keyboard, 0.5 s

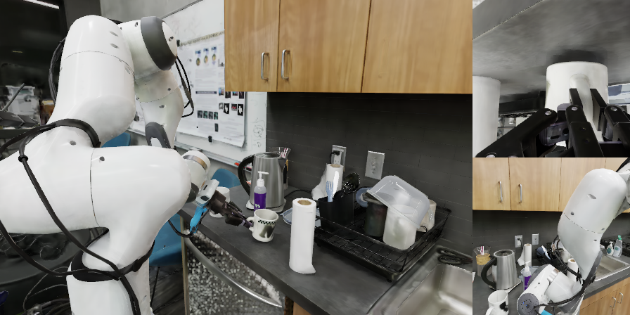R 38 455 875, 82 58 0, 1 -1 100, 15. Camera 517, 0 24 97, 100 0 0

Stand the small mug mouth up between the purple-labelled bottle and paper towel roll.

> f9 l5 x15
